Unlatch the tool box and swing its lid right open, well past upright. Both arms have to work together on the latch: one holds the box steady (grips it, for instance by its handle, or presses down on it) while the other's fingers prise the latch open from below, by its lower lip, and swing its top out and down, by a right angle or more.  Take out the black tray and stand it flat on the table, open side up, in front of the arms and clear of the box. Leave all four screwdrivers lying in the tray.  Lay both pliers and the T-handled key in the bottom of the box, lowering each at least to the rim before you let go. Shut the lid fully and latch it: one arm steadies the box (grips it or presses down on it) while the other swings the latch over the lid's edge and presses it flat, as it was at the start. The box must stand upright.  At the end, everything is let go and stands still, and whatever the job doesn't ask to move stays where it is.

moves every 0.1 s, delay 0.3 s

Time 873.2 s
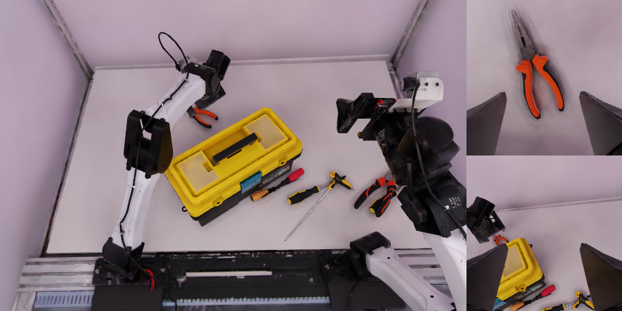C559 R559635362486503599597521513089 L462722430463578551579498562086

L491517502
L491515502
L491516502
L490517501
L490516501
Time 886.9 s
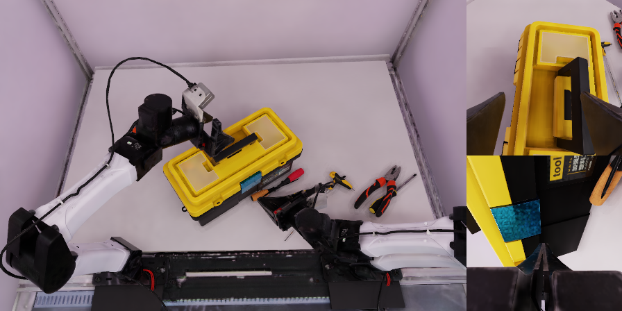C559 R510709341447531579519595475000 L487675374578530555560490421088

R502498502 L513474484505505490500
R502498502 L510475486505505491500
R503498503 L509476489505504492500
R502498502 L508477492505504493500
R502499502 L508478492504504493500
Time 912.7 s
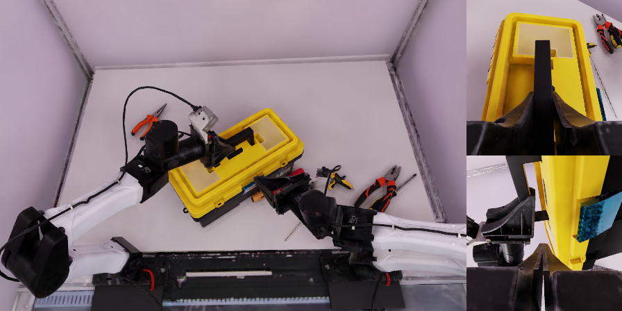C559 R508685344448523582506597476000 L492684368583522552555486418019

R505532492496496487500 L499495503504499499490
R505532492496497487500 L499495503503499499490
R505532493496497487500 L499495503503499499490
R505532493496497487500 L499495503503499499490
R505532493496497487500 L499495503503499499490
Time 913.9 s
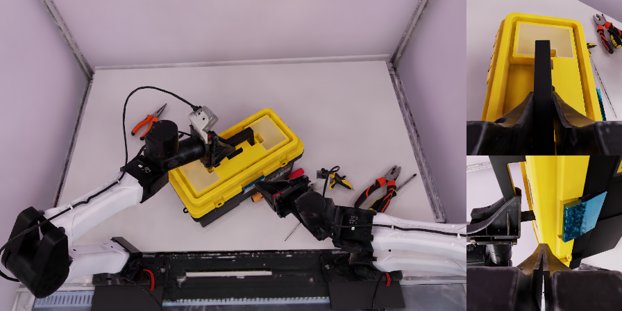C559 R509691343448530580515595474000 L492684368583522552555486418019

R502508498499499496500 L499495503503499499490
R502508498499500497500 L499495503
R502508498499500497500 L499495502
R502508499499500497500 L499495502
R503508499499500497500 L499496502
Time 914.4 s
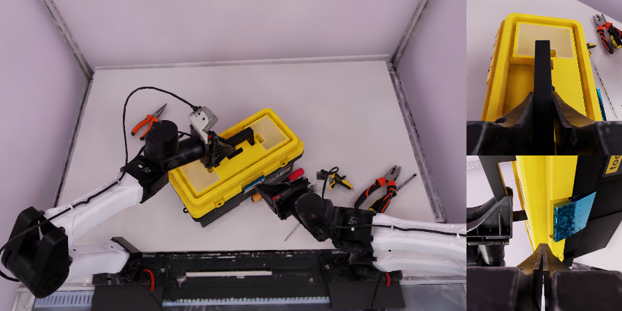C559 R509692342448531580516595474000 L492684368583521552555487418019

R503508499499500497500 L499495502
R500505503494500494500 L498496504
R498503507490500491500 L497496506
R497501506490500491500 L497496505
R496496508489501493500 L498496505
R498500505488500493500 L497496506
R500497506488501493500 L497495507
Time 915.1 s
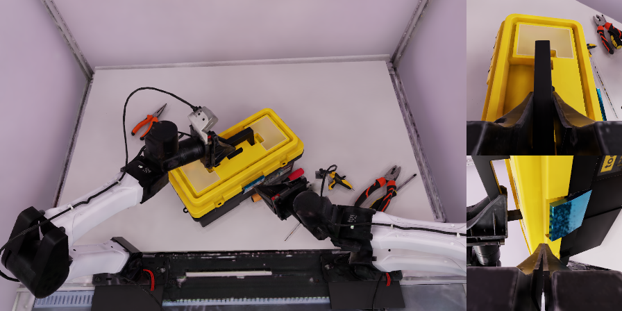C559 R508692344449537577522593470000 L492684368583521552555487417019

R499495507488501494500 L497495507
R499497505488501493500 L497496507
R499499505488501493500 L498496506
R500499504489501494500 L498495506
R502500502492501496500 L498496506
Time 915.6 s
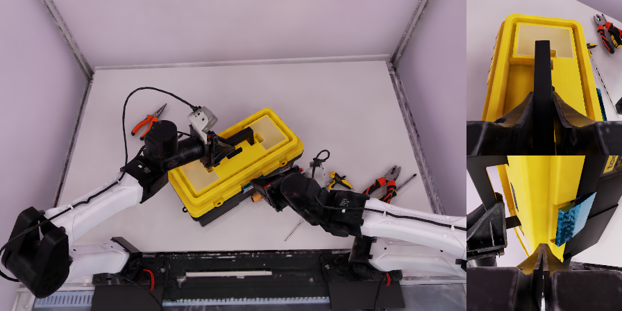C559 R505691346453552572531586459000 L492684368583521552555488417019

R504500500495501498500 L498495506
R504500500496502499500 L498496506
R503498501498502500500 L498496506
R503496502498502500500 L498496506
R503495503 L498496506
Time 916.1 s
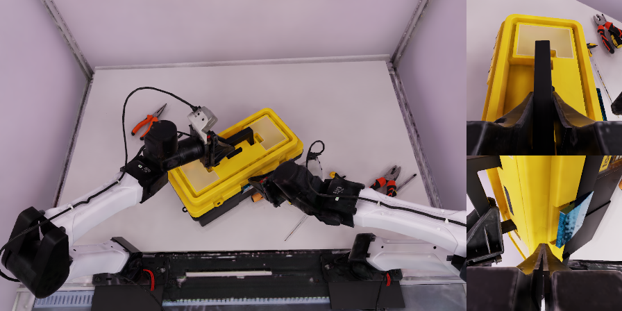C559 R505692346455558567535581453000 L492684368583521552555488417019

R502495503 L498495506
R502495503 L498495506
R502494503 L499496505
R502494503 L499496504
R502494503 L500496504
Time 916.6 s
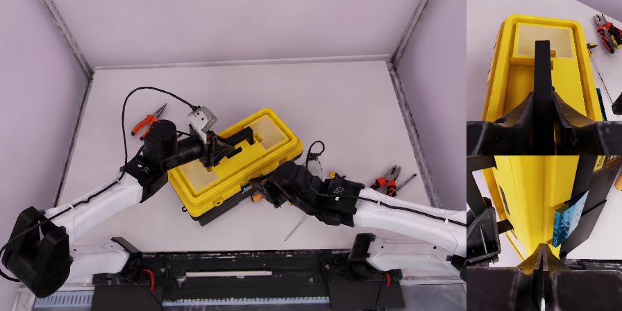C559 R505692346455559567536581453000 L491684368583521551554488417019

R502494503 L500496504
R502494503 L500496504
R502494503 L500496504
R502497502 L500496504
L499496504
L499496504
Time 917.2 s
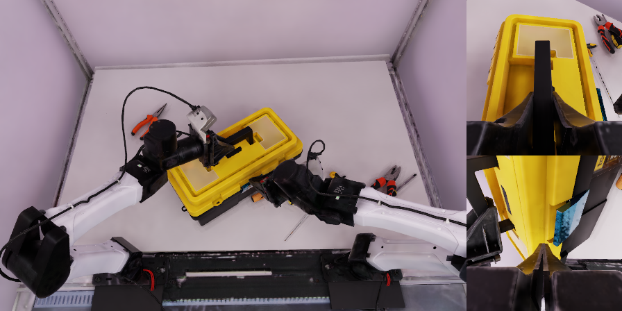C559 R505691347455559567535581452000 L491684368583520551554488417019

L499496503
L500496503
L500496502
L500496502
R498502504 L500496502
R495504508 L500496502
R494507509 L500496502
R493507508 L500496502
R492505505502499502500 L500496502
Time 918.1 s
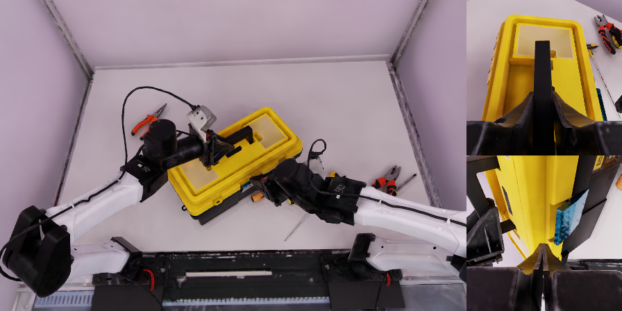C559 R506692347457560567535580451000 L491684369583520552554488417019

R493506503502499503500 L500496502
R496509501 L500496502
R498513499 L500496502
R499513498 L500496502
R500513498 L500496501
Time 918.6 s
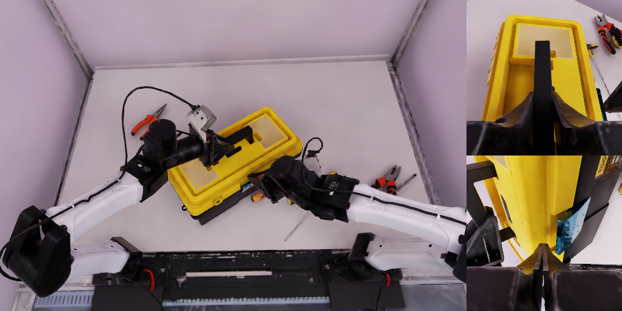C559 R504693350457560567533580450000 L491684369583520552555488417019

R500512496 L499496501
R501512495 L499496501
R502512493 L500496501
R503512493 L500496501
R506514491502499500500 L500496501
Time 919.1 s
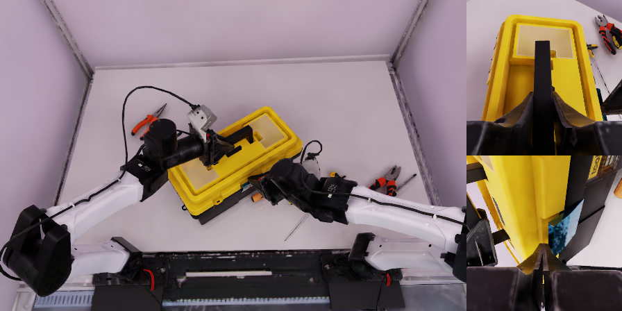C559 R505697350457560567533580450000 L491684369583520552555488417019

R506515489503499501500 L500496500
R506517489504499502500 L500496500
R506517490504500502500 L500496500
R505518493505501503500 L500496500
R504517494505501503500 L500497500
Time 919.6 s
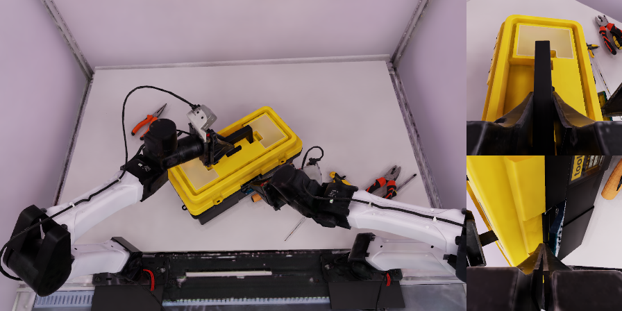C559 R506701347456561567534580450000 L491684369583520552555488417019

R503516496505501503500 L499502498
R502513497505501504500 L499507496
R501510498505501504500 L499507496
R500506499505501504500 L499507496
R500505499505501503500 L499507496
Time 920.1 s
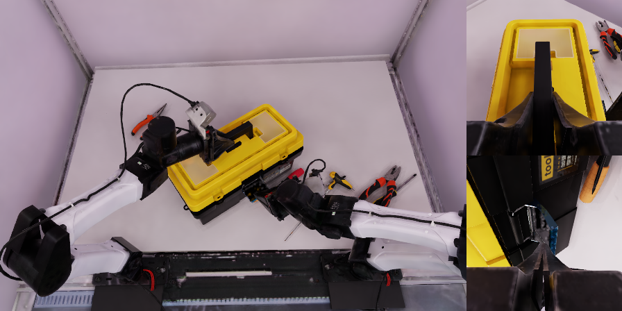C559 R509709344456559568534581452000 L492681370583518553555489417019

R500505499505501503500 L499507496
R501508498504501502500 L499507496
R503511498504501502500 L499507496
R503510498503501501500 L499507496
R502509499 L499507496
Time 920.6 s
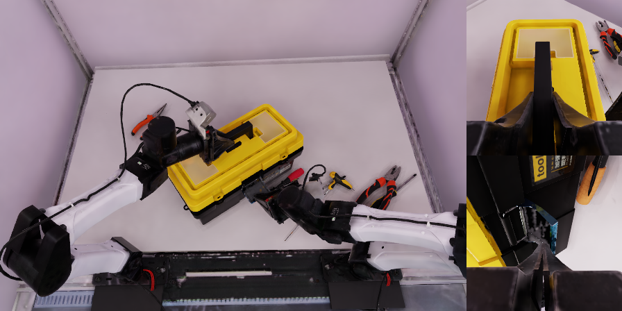C559 R508711343455556569532583454000 L492681370583518553555489417019

R501506499 L499507496
R501505499 L499507496
R502505499 L499507496
R502505499 L499507496
R503505499 L499507497
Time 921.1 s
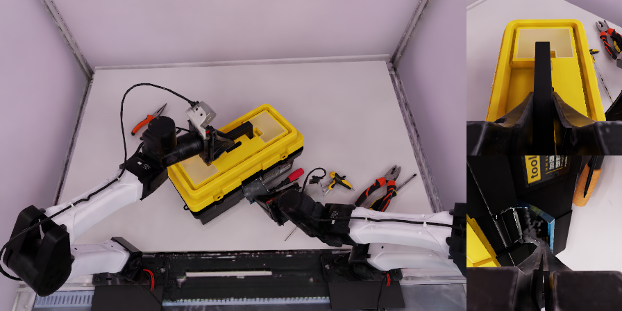C559 R508712343454555570531584454000 L492681370583518553555489417019

R503506499 L500507497
R503506498 L500506498
R503506499 L500506498
R503506499 L500506498
R503506499 L500506498
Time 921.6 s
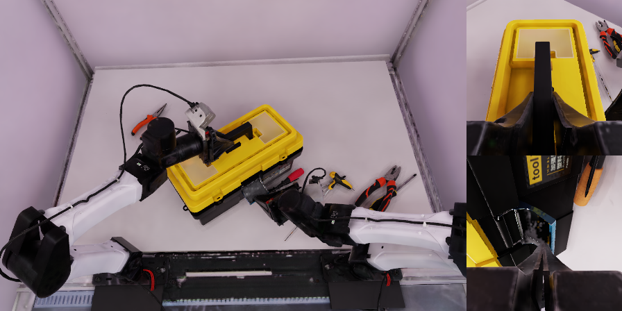C559 R508712343454555570530584455000 L491681370583518553555489417019

R503506498 L500506498
R503506498 L500506498
R503505499 L500506498
R501503499 L500506499
R501503499 L500505499
R502503499 L500505499
R502503499 L500505499
R502503499 L500505499
R502503499 L500505499
R502503499 L500505499
R502504499 L500505499
R502503499 L500505499
L500505499
L500505499
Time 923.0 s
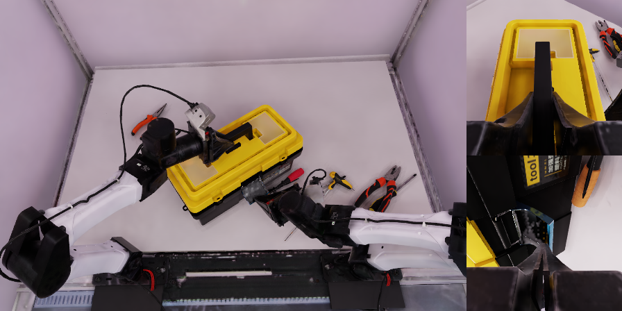C559 R509713343455554571531584455000 L491681370583518553555489417019

L500505499
R500489499503500502500 L500502500
R501479498505500503500 L499499502
R501470499507500505500 L498496503500501500490
R502467500508500504500 L497494505
R501469503509500504500 L497491506
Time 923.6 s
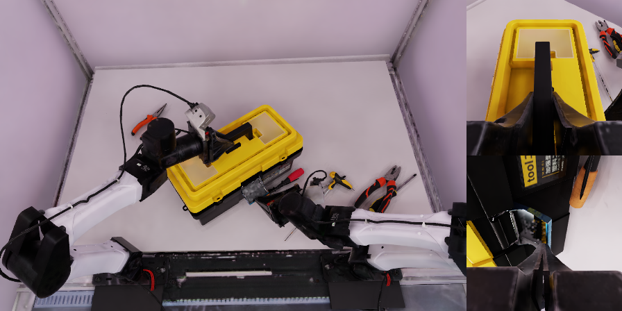C559 R509712342454552572529585457000 L491681370583518553555489417019

R500470503510500503500 L497488507
R498476503509500502500 L498487508
R497475503509500503500 L498486509502499500490
R496475504509500504500 L499485509
R496474505509499504500 L499485509503499499490
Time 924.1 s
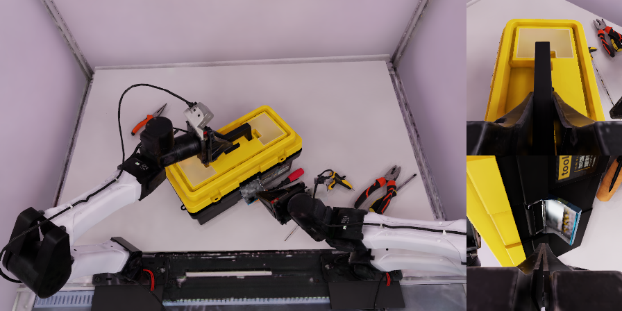C559 R510702342451542576523591465000 L490681370584519551554488417019

R496475504508499505500 L499484510503499499490
R496481503506499503500 L498482511504499499490
R497486502504499502500 L498479512504499499490
R498490502503500501500 L498480512504498499490
R498491501 L498479512505498499490
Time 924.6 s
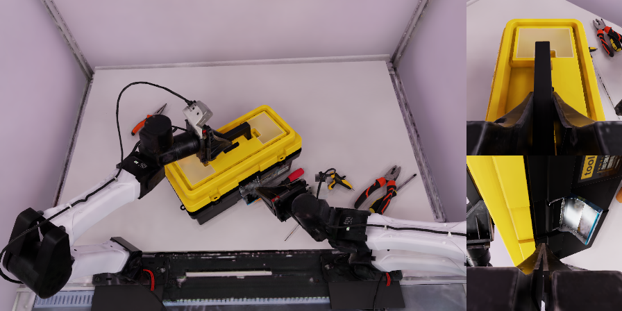C559 R509697343449534579519594472000 L490681370584519551554487417019

R498492501 L498478513505498498490
R497492501 L498478513505498498490
R497492500 L499479512505498498490
R497493500 L500480512505498499490
R497493500 L500481511505498499490
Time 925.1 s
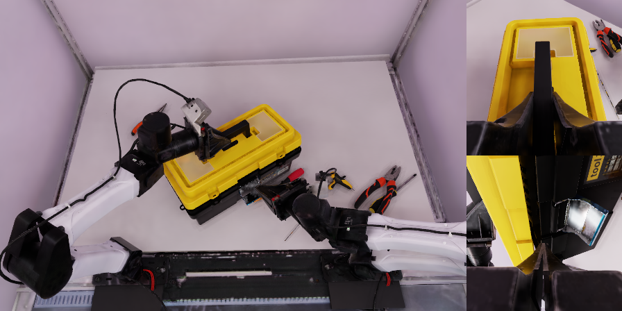C559 R509696344449533580518594473000 L489679371584519551553487417019

R497493500 L500481511505498499490
R497493500 L500482511505498498490
R497493500 L500482511505498498490
R497493500 L500482511505498498490
R497493500 L500482511505498498490
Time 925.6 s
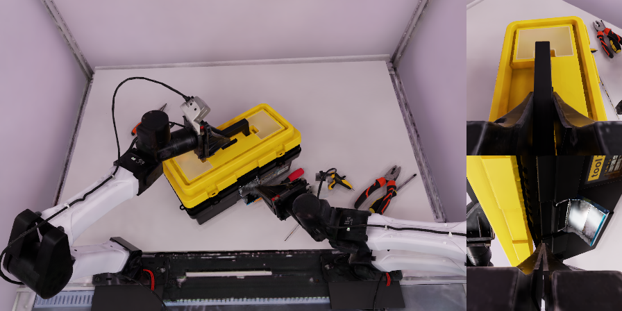C559 R509696343449533580519594473000 L489679371584519551554487417019

R497493500 L500482511505498498490
R498493501 L500482510505498498490
R498494501 L500483510505498498490
R498495500 L501485508505498499490
R499497500 L501487507505499499490
R499497500 L501487507504499499490
R499497500 L501488506504499498490
R499497500 L501488506504499498490
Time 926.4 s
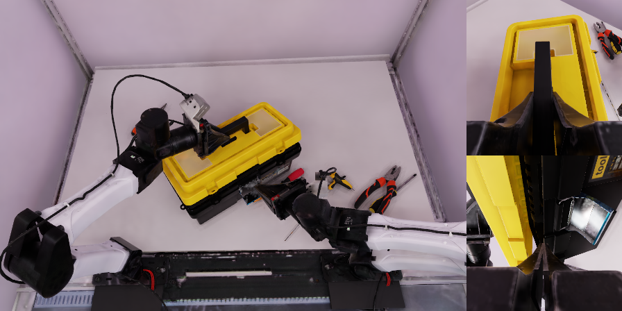C559 R509695343449532580519595474000 L489678372584519551554488417019

R499497500 L501489505504499498490
R499497500 L501489505504499498490
R499497500 L501489505504499498490
L501489505504499498490
L501489505504499498490
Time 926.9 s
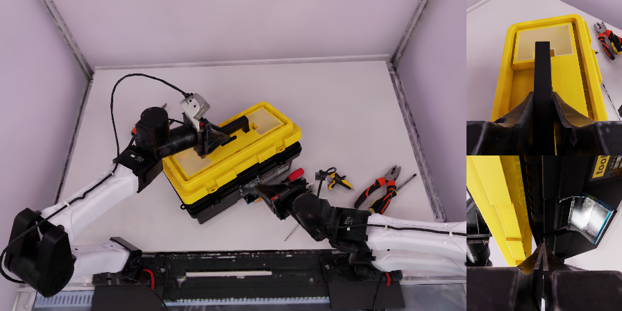C559 R509695344449532580518595474000 L489677372584519551554488417019

L501489505504499498490
L501489505504499498490
L501489505504499499490
L501490504504499499490
L500491503503499499490
